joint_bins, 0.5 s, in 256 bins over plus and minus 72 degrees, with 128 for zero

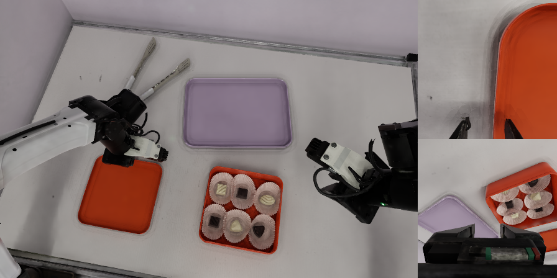R joints 26 85 82 -66 -14 -33, 282 -219 216, 21 37 -91, -88 47 -1, 33. L joints -25 117 80 -53 0 66, 335 242 23, 1 1 -100, -100 2 -1, 30. Camera 131 -14 758, 36 7 -93, 15 -99 -1

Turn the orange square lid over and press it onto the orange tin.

128 128 128 128 128 128 90 128 128 128 128 128 128 85
